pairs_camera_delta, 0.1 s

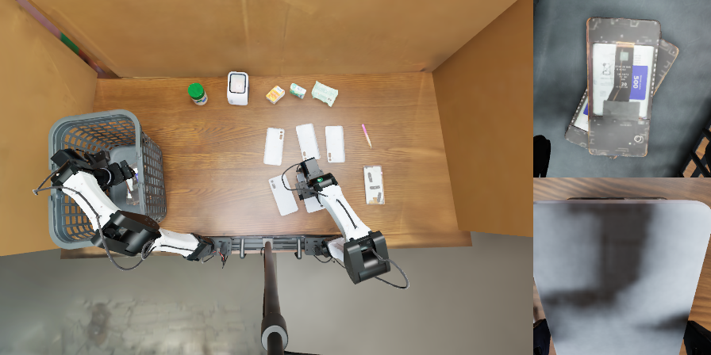R 182 44 963, 6 8 100, 96 -28 -3, 81. L -552 2 876, -7 4 100, 89 -45 8, 95. Camera 1019, 0 -15 -99

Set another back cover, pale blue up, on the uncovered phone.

R: position x=+2 y=+3 z=+10 rotation rx=-0.2 ry=+0.5 rz=+0.4 grip=-4 | L: position x=-1 y=+14 z=+36 rotation rx=-4.4 ry=+2.6 rz=-0.9 grip=+1
